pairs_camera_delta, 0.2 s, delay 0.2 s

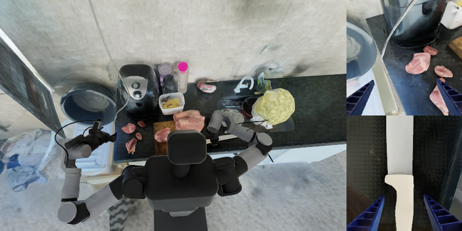R 265 174 1294, 13 47 87, 22 84 -49, 65. L -399 91 1157, 28 -36 89, 94 29 -17, 103. Camera 1222, -1 -51 -86

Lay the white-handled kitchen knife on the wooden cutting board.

R: position x=+3 y=+2 z=+2 rotation rx=+0.1 ry=+0.4 rz=+0.4 grip=-65
